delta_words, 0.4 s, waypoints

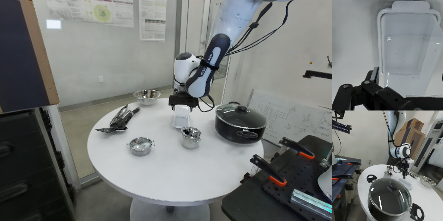R 100 410 841, 6 94 34, -99 1 17, 86. Camera 499, 1 44 90, 100 -2 0

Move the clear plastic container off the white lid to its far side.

R right 2 down 30 away 11 tipaway 0
